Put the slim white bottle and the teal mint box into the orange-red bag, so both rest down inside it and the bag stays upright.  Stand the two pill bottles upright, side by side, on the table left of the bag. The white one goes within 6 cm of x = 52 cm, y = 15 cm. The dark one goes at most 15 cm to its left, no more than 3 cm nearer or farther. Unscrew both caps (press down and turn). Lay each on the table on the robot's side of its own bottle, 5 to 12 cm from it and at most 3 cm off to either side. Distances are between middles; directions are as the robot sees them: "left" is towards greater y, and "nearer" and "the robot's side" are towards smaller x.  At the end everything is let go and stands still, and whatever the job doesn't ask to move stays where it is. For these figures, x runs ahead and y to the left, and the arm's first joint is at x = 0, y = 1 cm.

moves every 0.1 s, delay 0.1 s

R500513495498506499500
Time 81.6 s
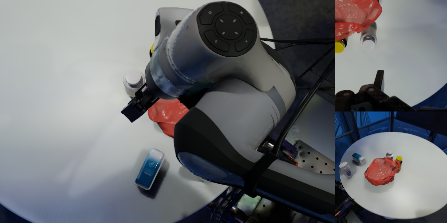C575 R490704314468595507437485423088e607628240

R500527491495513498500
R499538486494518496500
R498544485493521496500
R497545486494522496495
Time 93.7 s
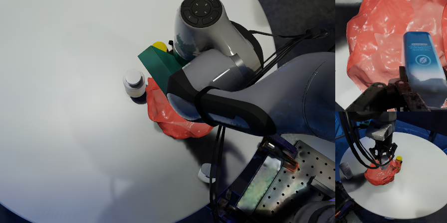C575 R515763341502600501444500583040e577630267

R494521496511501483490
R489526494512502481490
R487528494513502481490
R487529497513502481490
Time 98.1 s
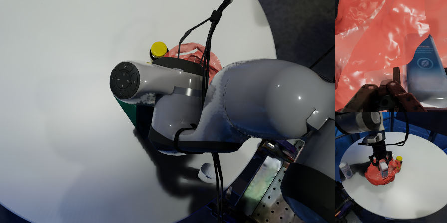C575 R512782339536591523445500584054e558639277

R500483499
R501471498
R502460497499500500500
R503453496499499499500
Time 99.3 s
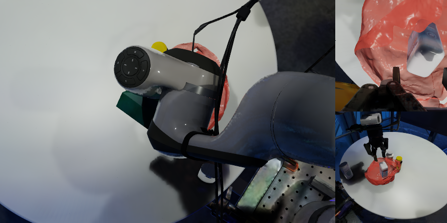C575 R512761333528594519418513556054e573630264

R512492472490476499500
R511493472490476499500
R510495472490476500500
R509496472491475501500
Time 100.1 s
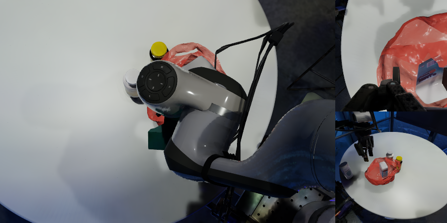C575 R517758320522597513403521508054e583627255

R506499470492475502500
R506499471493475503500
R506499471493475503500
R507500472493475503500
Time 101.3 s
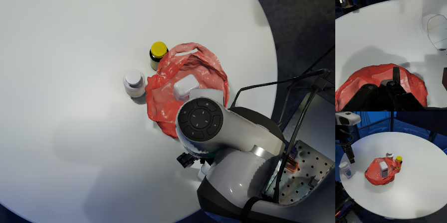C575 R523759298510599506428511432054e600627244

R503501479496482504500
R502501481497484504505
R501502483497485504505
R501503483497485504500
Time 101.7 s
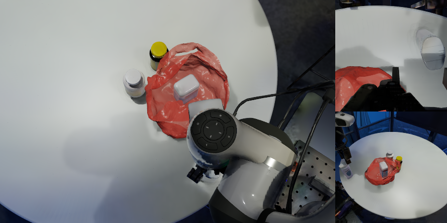C575 R524760292506600504444507418058e606628242

R500502486497490504500
R499503488498491504500
R499504489498491503500
R499506489498490503500
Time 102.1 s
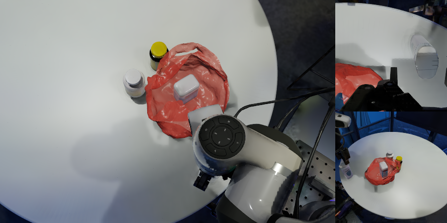C575 R525761289504600502454504411060e609629242

R499507489497490503500
R498506490497491503500
R498504492498494503500
R497502494499497503500
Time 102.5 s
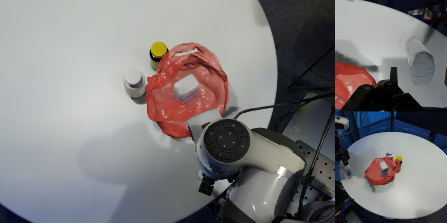C575 R526763287502600501463502407060e610629243

R497500495
R496499495
R496499496
R496499496
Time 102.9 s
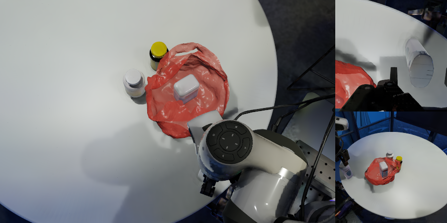C575 R526763287501600501465501406060e611629243

R497500497
R499500498
hold
hold
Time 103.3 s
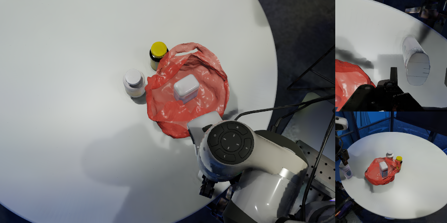C575 R525763286500600500465500406060e611629244

hold
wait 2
R499511500500502499500
R499519500500504499500
R500523500500505499500
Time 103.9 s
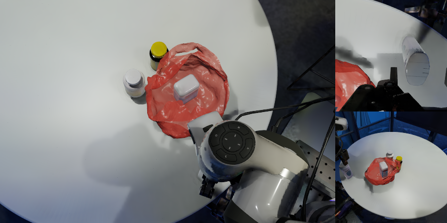C575 R525764286499600500465500406060e611629244

R500526501499504498500
R500524501499503498500
R499522502500502498500
R499519502
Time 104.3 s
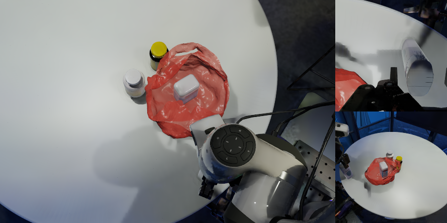C575 R525770286498600500462499408060e605628246

R499517501
R499516501
R498515501
R499515500
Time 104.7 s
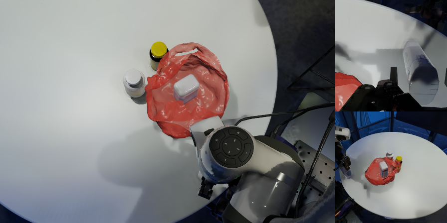C575 R525773286499600500462500408060e601627248

R499513500
R499510500
R499507500
R499505501
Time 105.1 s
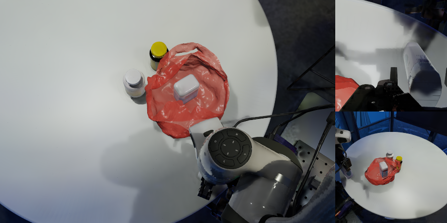C575 R525775286499600500462500408060e598627249

R498504501
R498504501
R498503501
R497501501500500499460
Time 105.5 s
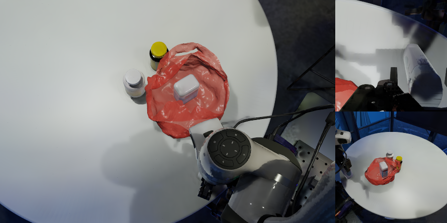C575 R526776286500600500461500408060e596627250

R497500502500500499460
R498499501500500499460
R499499500500500500460
R501499499500500500464
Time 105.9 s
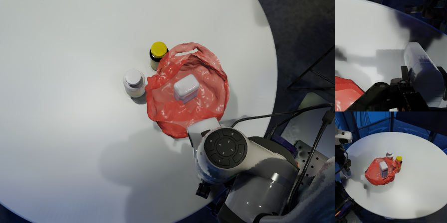C575 R525777286500600500461500408033e595627250

R502499499500500500470
R502499499500500500470
R502499499500500500470
hold
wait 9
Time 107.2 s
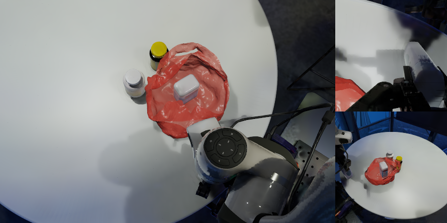C575 R525777286500600500461500408030e595627250

hold
hold
hold
hold
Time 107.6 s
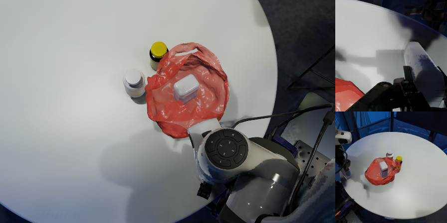C575 R525777286500600500461500408030e596627250

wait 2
R499487501
R499474501500502500490
R498461504500505500490
R497453507500508501490
R497451512501510501490
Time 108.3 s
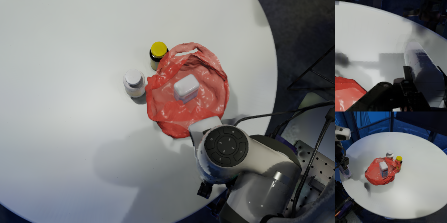C575 R526769286501600499457500410030e604628246

R498452515501511501490
R498457522501512501490
R498461528501512500490
R499469535501512500490
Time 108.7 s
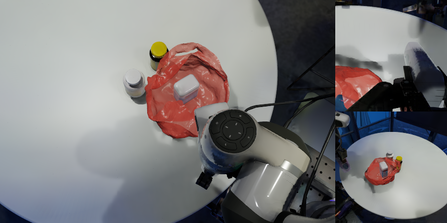C575 R526757290500600499448499415030e614630241

R498475540500512499490
R499483545500512499490
R499489549500511498490
R498496552500511497490
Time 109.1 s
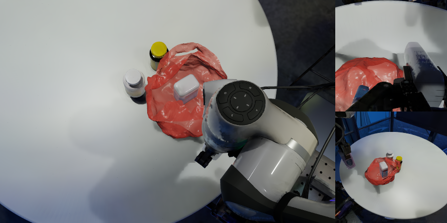C575 R526749299498600500437498422030e615630239

R498501553500511497490
R497505555500512496490
R497507556500512496490
R496507544500508496490
